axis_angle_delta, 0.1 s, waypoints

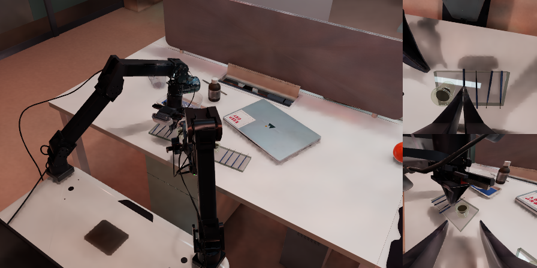R 358 29 48, 63 72 -28, 75 -66 0, 58. L 379 109 36, -25 -4 -97, -12 99 -1, 3. Camera -508 -617 940, 65 43 -63, 56 -83 0

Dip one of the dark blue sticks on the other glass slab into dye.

right position: 0.0 0.0 0.0; rotation: 0.78 0.57 0.27 0.3; gripper: 5.8
left position: 0.2 0.1 -1.4; rotation: 0.27 0.52 0.81 0.6; gripper: 0.0
